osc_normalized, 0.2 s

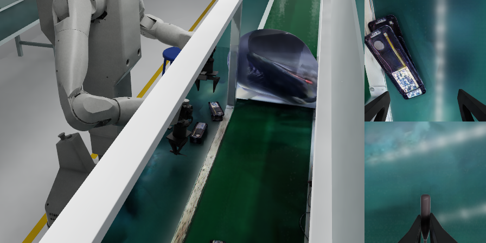R 389 -171 56, -15 1 -99, 22 98 -2, 10. L 387 298 125, 1 -14 -99, -100 -2 -1, 76. Base. Head 0 66. Camera 903 -1668 1150, -27 82 -51, 95 31 0

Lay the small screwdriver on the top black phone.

[0.096, 0.265, 0.157, 0.027, -0.044, -0.359, 1.00, 0.000, 0.000, 0.000, 0.000, 0.000, 0.000, -0.72, 0.000, 0.000, 0.000, 0.000, 0.000]
